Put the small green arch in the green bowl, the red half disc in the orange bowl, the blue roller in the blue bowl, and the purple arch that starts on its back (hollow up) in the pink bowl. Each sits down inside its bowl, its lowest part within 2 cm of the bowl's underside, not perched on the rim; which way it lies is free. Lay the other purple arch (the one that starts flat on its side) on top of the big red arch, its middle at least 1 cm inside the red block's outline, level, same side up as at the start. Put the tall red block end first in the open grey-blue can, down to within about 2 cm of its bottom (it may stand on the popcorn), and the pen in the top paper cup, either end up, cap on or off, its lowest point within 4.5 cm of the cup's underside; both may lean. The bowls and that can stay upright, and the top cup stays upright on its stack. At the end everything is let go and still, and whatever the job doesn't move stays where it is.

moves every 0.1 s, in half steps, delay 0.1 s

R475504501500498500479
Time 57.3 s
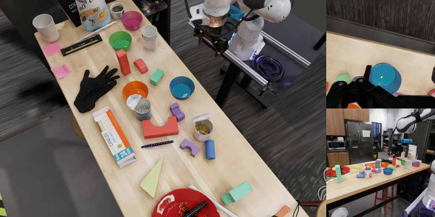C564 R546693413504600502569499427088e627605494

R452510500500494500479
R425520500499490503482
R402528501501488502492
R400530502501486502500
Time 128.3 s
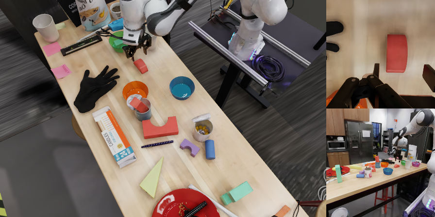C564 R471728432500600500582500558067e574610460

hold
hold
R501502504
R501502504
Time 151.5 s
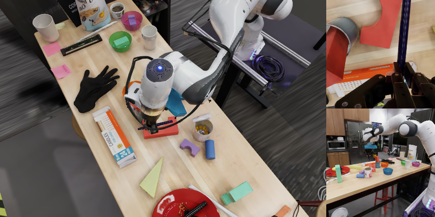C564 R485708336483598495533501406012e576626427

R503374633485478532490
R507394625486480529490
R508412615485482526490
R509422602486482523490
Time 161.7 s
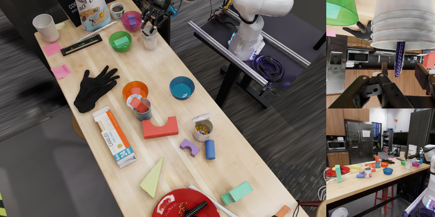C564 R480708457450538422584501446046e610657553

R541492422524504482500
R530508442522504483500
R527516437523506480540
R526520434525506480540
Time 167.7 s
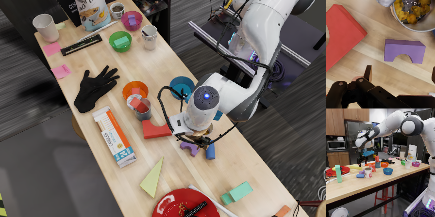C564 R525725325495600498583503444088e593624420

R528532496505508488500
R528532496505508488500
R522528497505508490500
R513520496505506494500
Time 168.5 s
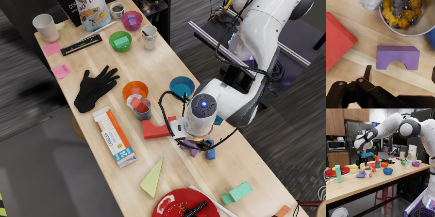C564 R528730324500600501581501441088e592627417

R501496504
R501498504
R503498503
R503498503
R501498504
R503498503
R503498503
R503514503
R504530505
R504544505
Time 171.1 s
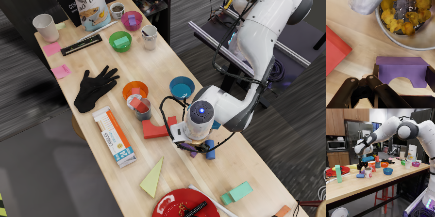C564 R529741325500600501580500440068e591630415

R495510497
R497506499
R497508499
R497506499
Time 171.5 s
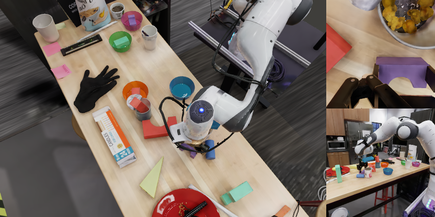C564 R529741324500600500581500441068e591630415

R498506501
R498506501
R498506501
R498506501
R498506501
R500506500
R500506500
R500506500
R500506500
R500506500
R500506500
R500506500
R500506500
R502482506
R505458509
R500422515502492499490
R498388521504484499490
R479374542506472498490
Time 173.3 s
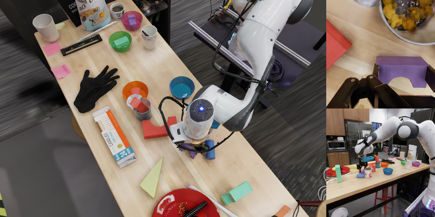C564 R528739324500600499582499443068e591629416

R461374558508464498490
R443400574510460497490
R435426581511458496490
R448450568510466499490
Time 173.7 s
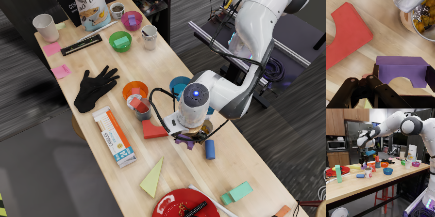C564 R522725330501600499591499458068e589624422

R453468565510468499490
R461476558510470499490
R466480559510472499490
R477478549510478499490
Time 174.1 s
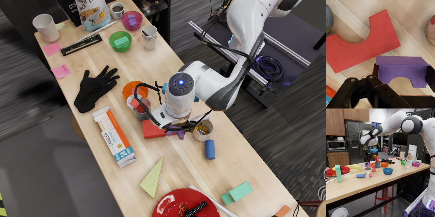C564 R512723337501600501596500473068e586623424

R486488542510482499490
R494496535508486500490
R499500530508488500490
R498502528508490500490
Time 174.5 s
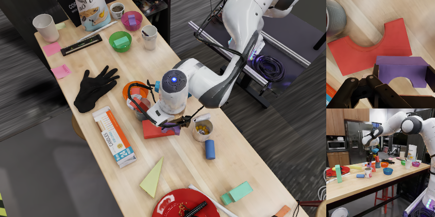C564 R509725342501600503598499482068e584623425

R494500523506492500490
R491500519504492501490
R489500518505492503490
R489500518505492503490
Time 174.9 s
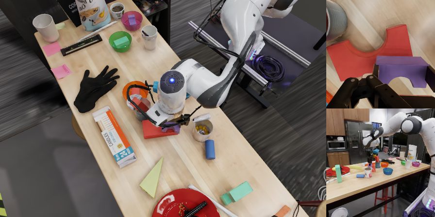C564 R508727344502600504599498486068e583623425

R490498516505494503490
R493492513505496503490
R494488508
R496486508
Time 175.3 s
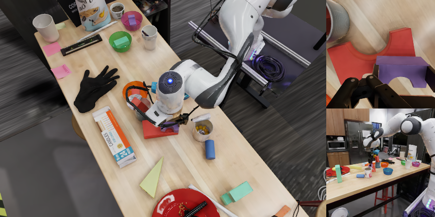C564 R508729345502600505599498489068e583624425

R496484508
R496484508
R497484505
R499484503
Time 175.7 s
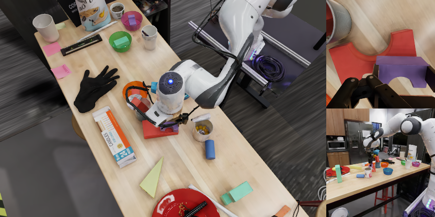C564 R507729346501600506600499490068e583624425

R503486501
R505488503
R506494505
R506498505
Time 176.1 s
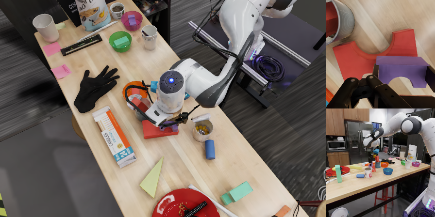C564 R507727346500600506600500491068e583623425

R505500503
hold
hold
hold
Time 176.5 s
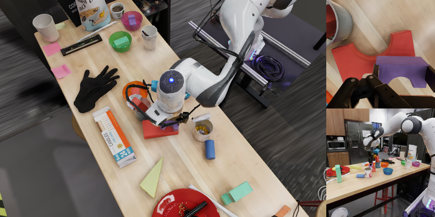C564 R507727346501600507599500490068e583623426

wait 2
R497508499496500501490
R497514499492500500490
R497520499488500502490
R499524498486500502490
R501526497487500500490
R506522498489500499490
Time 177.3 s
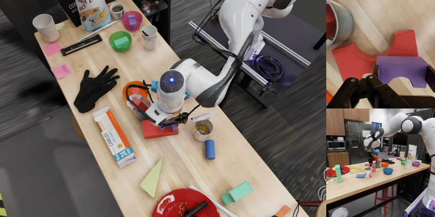C564 R506729346500600505599501489068e583623426

R505516496489498499519
R503510497491498499519
R503506497491498499519
R503504495491498499513
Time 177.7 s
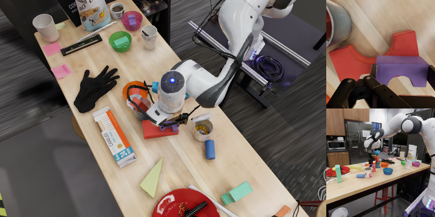C564 R507731346500600504599501489078e583623426

R503504495491498499500
R503504495491498499500
R502504499493498498500
hold
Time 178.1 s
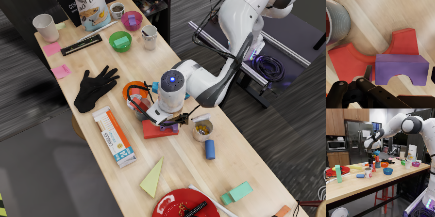C564 R507731346500600502599500488087e583622426

hold
hold
hold
hold
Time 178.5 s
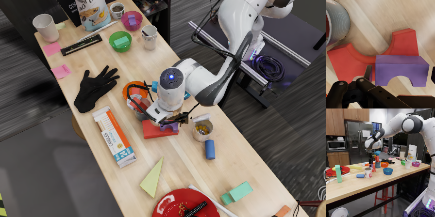C564 R507732346500600500599500489087e583622427

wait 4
R503472503
R504442507
R533414492501498502500
R560396477503494501500
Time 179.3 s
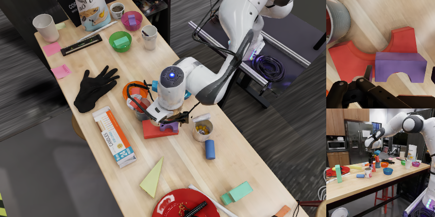C564 R507728345500600499599500489087e584621428

R581418463504494501482
R590446453506496500482
R585476451509498501484
R557494468509502503494
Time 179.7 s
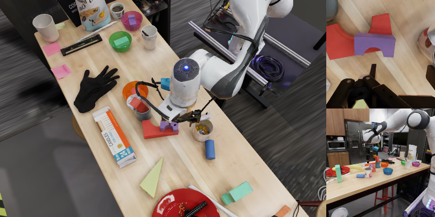C564 R519716339501600496600498494072e588616432

R553504469509502503500
R555508468509502503500
R563512462509502503500
R551510468509502503500
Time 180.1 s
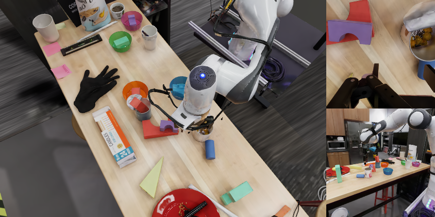C564 R529716333502600497600498497068e590616431

R554518464510502505500
R553524463508502506500
R555526460508502506500
R545524461506502506500
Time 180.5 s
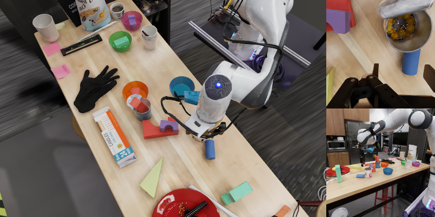C564 R541719327503600498600497499068e593617429

R531532465506502506500
R516536470504502507500
R507538475504504507500
R504536478504504507500
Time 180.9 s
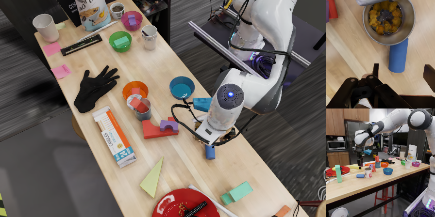C564 R547722324503600498600497500068e594618427

R502532480504504507500
R502526480504504507500
R502524480504504507500
R500522481504504507500
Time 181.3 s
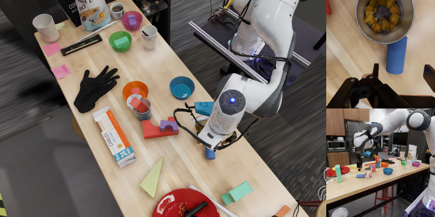C564 R549726323503600499600497501068e594619425

R500522481504504507500
R499520482504506507500
R495516485504506507500
R493512485502506508500
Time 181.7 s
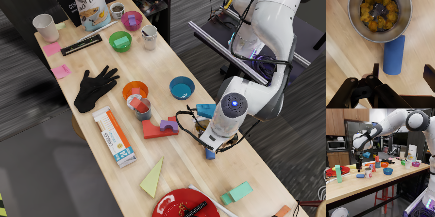C564 R551728322503600499600497501068e595620424

R491508486502504508500
R490508488504504507500
R491508490504504507500
R491508490504504507500
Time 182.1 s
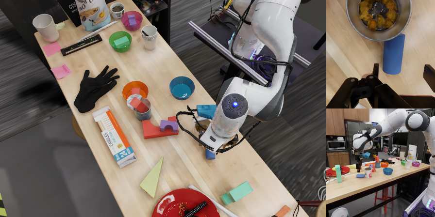C564 R551728321503600499600497501068e595620424

R493506490504504505500
R494504494
R495502497
R496500501
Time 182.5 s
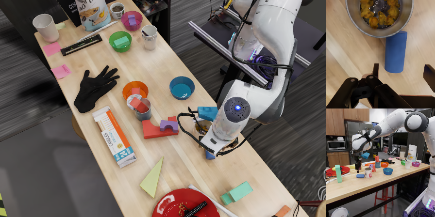C564 R550729320500600500600500499068e595622422

R497498505
R500496506
R502496506
R504498505
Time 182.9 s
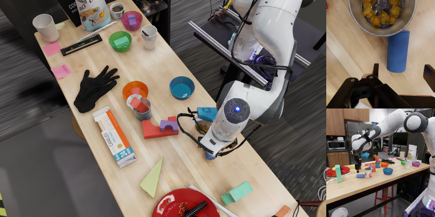C564 R549729319500600500600500499068e595622422

R503498503
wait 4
R501522502
R501542502
R501546502
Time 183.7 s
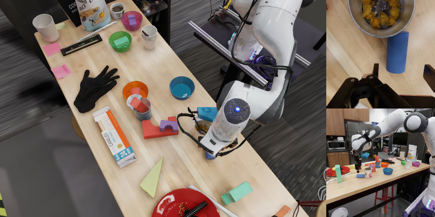C564 R550730320500600501600500499068e595622422

R500554500
R499554496
R500550494
R500542494
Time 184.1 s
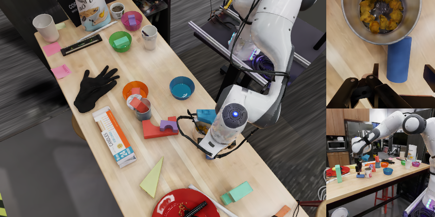C564 R549736321500600503600500499068e594624420

R501534491494500500500
R501530491494500500500
R504530492493500498500
R504528492493500498500
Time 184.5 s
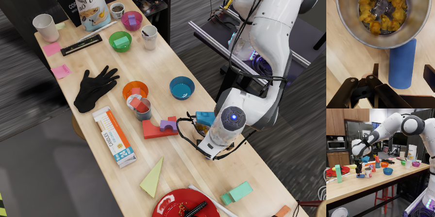C564 R549740321499600503600501499068e594626418

R504528492493500498500
R506528492493500498500
R506522492493500498460
R506518494495500497460
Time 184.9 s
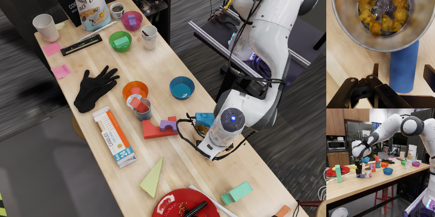C564 R549742321499600503600501499067e594626418

R506514494495500497460
R504512492495500497460
R504512492493500498460
R504512492493500498462
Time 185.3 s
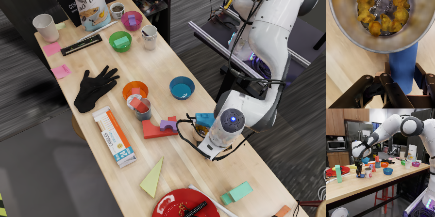C564 R549743321499600503600501499035e594627417

R505510494495500497470
R503508497497500497470
R502506499497500497470
R502506499
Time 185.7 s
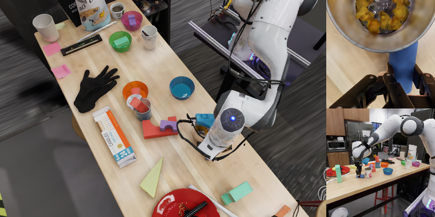C564 R549744320499600501600501499031e594627417

R502504499
R504504499
R502504499
R503506501
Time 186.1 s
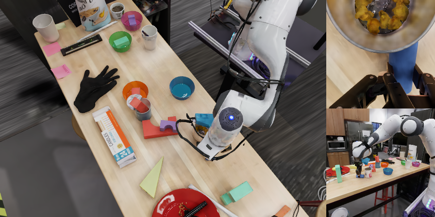C564 R549744320500600500600500498031e593627418

R503506501
R503504501
R503504501
R503504501
R503504501
R503504501
R503504501
R503504503
R503504503
R503504503
R503504503
R503504503
R504478499
R505450496
R503404497502508499490
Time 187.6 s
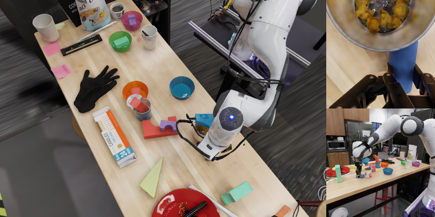C564 R549743319500600500600500499031e593626418

R501358497502518499490
R488332523504530499490
R486364529504526501490
R474368552507530502490
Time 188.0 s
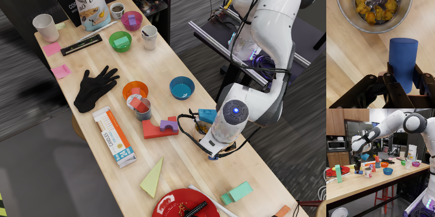C564 R550729318501600497600499493031e594622422

R467400571508532504490
R461418590509534503490
R459430603509532503490
R460446613509532503490
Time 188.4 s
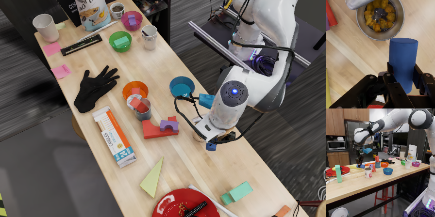C564 R546716324501600497598498480031e595616429

R461456619507532502490
R464464620507532502490
R475470596505524503490
R474476592506524505490
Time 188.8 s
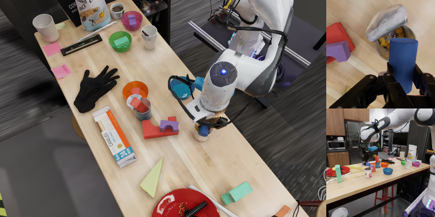C564 R540712337502600499594498467031e594611438

R473482594504526505490
R467488602504528505490
R470486587504524505490
R471488590503524503490
